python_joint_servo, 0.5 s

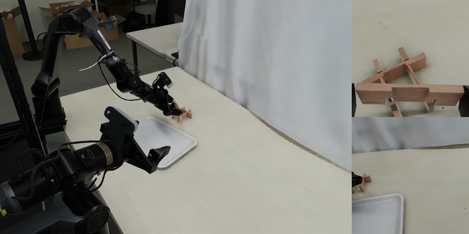R joints 16 9 -6 26 17 -14, 177 -221 236, 88 40 -25, 35 -91 -21, 99. L joints -34 116 -52 -63 -32 41, 420 123 71, 77 2 -64, -8 -99 -12, 73. Camera -21 -738 656, 39 74 -55, 89 -46 0
right.servo_j([0.287, 0.165, -0.105, 0.459, 0.304, -0.251])
right.gripper.move(0.099)
left.servo_j([-0.588, 2.025, -0.904, -1.107, -0.552, 0.722])
left.gripper.move(0.073)

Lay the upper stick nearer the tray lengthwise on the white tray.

right.servo_j([0.382, 0.427, -0.302, 0.482, 0.192, -0.254])
left.servo_j([-0.527, 1.920, -0.825, -0.705, -0.302, 0.779])
left.gripper.move(0.033)
